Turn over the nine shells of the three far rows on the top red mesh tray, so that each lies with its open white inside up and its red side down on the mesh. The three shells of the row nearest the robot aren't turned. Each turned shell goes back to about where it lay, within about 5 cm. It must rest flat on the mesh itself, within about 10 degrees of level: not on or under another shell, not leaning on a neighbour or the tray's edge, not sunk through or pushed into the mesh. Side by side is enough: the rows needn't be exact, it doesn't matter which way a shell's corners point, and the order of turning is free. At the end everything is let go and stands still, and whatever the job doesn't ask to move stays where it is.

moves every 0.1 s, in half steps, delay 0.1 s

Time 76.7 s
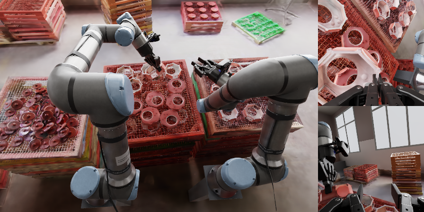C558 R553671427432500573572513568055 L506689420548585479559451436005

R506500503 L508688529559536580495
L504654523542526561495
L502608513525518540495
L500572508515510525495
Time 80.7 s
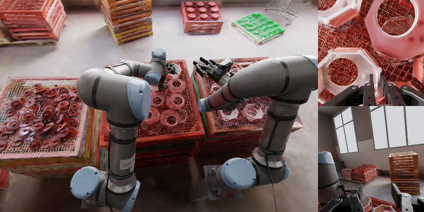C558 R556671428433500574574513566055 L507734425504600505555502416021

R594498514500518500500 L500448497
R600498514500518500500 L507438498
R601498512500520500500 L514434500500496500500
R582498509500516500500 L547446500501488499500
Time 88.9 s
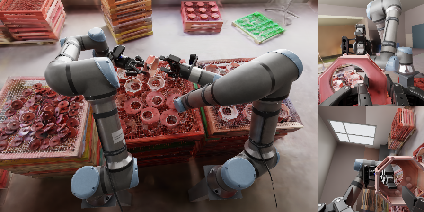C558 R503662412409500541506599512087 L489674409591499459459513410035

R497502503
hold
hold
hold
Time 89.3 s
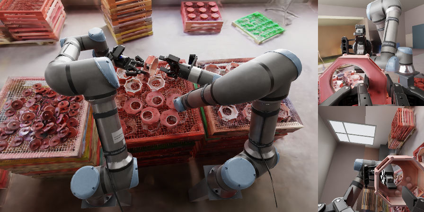C558 R502663413409500541505599512087 L489674409591499459459513409035

hold
hold
R486502503500502500460
R471504508499502499460
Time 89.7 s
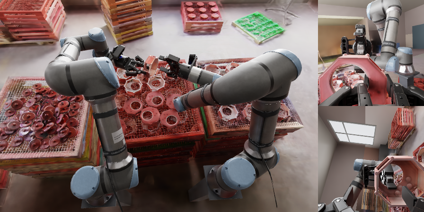C558 R502663413409500541506599512087 L489674409591499459459512409035

R448506517500502497460
R429508524498504496490
R431506524500502497460
R440504523500502497460
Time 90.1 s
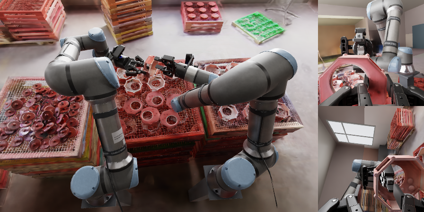C558 R497663415409501542507599511054 L489674409591499459459513409035

R458502516501502499460
R475502509500500500460
R486500506500500500460
R494500503500500500473
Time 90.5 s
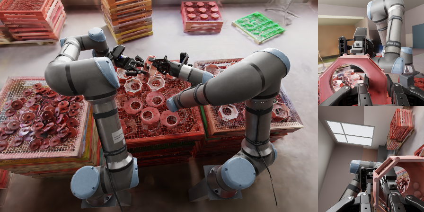C558 R491664417410502543507599511026 L489674409591499459459513409035

R496500502500500500487
R497502500500500500492
R500504500499500499494
R500504500499500499494
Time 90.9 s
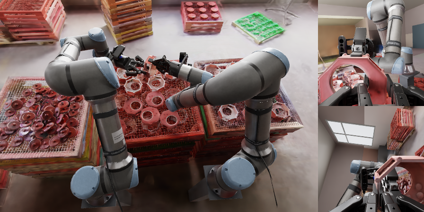C558 R490663417409501542507599512005 L489674409591500459459513409035

R500504500499500499495
R500504500
R500504500
R500504500
R500504500
R500504500
R500504500 L500500500500500500521
R500504500 L500500500500500500521
R500504500 L490500505500500500521
R500504500 L482500508500500500521
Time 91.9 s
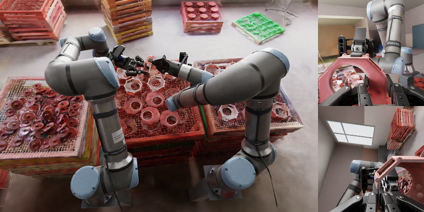C558 R490663417409502542507599511005 L489674409591499459459512409038

L464502518501500501515
L449504526
R503502500501500493495 L439504528
R504502501504502487495 L433504531
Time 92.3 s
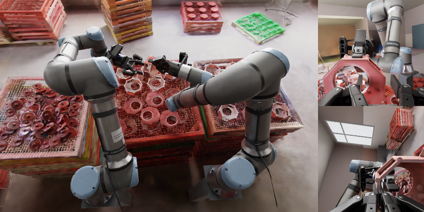C558 R490664417409502542507599511005 L486673410591499459459513410055

R510504504506500467495 L440504526500496500500
R516506507508500450495 L447504522
R526526510512494423495 L454504517500494500500
R536544514512490402495 L459504514500494500500
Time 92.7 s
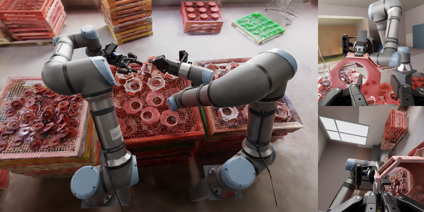C558 R491665418410512543519597513004 L478673414592500460460512409055

R551580515513480381495 L464504513500494500500
R563610515512470364495 L468504511500494500500
R578642510508458357495 L475504509
R589668507502446349495 L480504506
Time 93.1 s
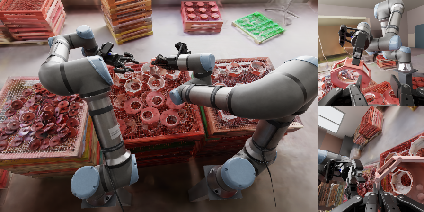C558 R495672420420544541554582518004 L474673415592500462462512408055

R606684503493436349495 L489504503
R619694499485428349495 L494504503
R622686496478428365495 L497504503
R617676495473432379495 L499504501
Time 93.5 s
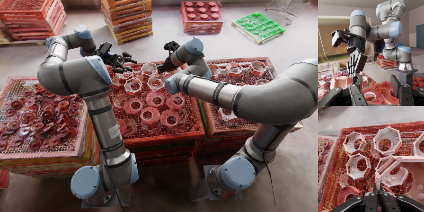C558 R506695422458587525588532536004 L472673416593499463463512408055

R600648495473444406495 L499504501
R582624497475454427495
R555590500481468453495
R535564500488480469495
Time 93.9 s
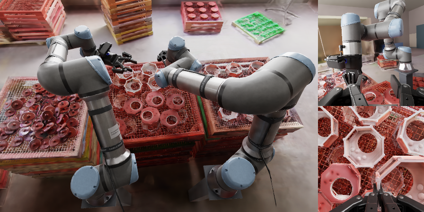C558 R519714421495599509583500556004 L471674416593499463463512408055

R518538501494488483495
R508522500497494492495
R504510501
R501504501
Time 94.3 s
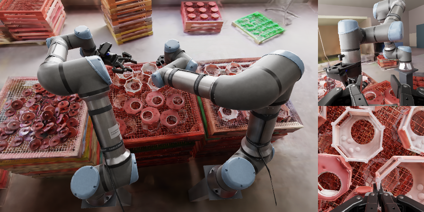C558 R522720421504600505579494561004 L471674416593500463463512408055

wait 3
R499504501
R499510499
R500526500
R500538500
R501552499
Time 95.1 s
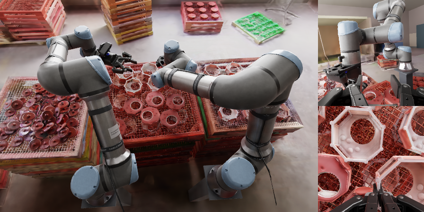C558 R522722422504600505579494561004 L471674416593500463463512408055

R503558500
R503558503
R503556503
R504548501
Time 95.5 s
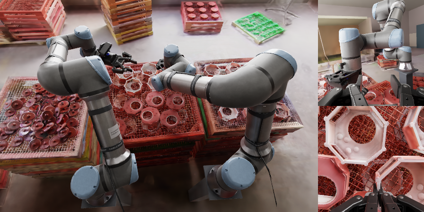C558 R522727422504600505579494561004 L471674416593500463463512408055

R504542501
R504532501
R504524501
R503516500
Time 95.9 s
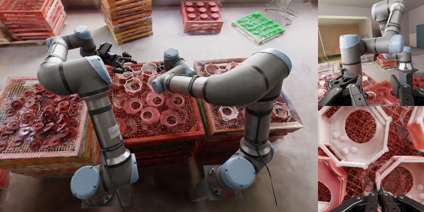C558 R522733422504600505579494562004 L471674416593500463463512408055

R503510500
R501506499
hold
hold
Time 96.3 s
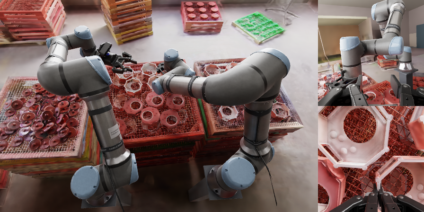C558 R523735422504600505579494562004 L471674416593500463463512408055

hold
hold
hold
R500498500499500499522
R500498500499500499522
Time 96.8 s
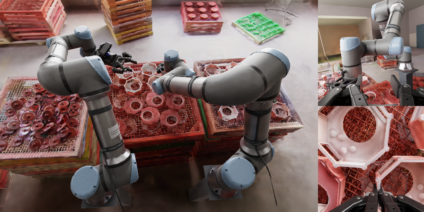C558 R523735422504600505579494561004 L471674416593500463463512408055

R500490500499500499522
R499484501499500499522
R497466500500500500514
R497450500
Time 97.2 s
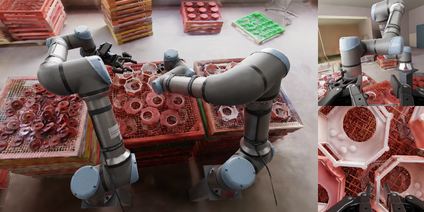C558 R523735422505600504579494561026 L471674416593500463463512408055

R501438493501506501500
R507434487501512501500
R530446462503536503500
R550458437504558501500
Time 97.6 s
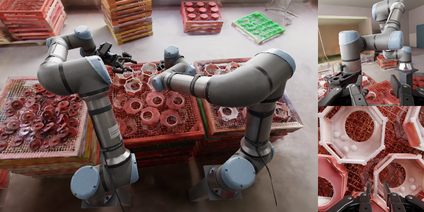C558 R523730421505600504580494560026 L471674416593500463463512408055

R579474410506584503500
R597484391504604504500
R600490388506608505500
R600494391506606505500
